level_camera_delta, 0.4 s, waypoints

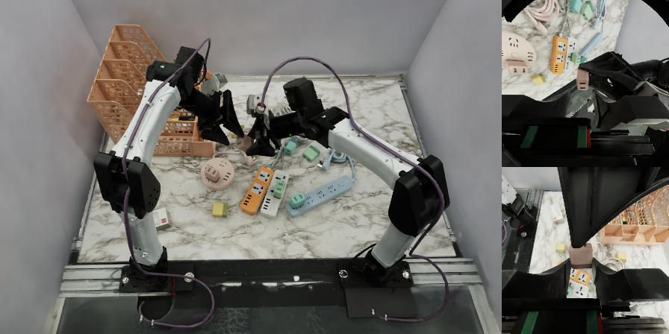R -3 724 487, -91 41 1, -1 -4 100, 41. L -48 690 490, 69 72 1, 72 -69 0, 50. Camera 948, 0 87 50, 100 0 0

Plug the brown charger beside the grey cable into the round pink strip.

R500500500500500500459 L513513499502498500500
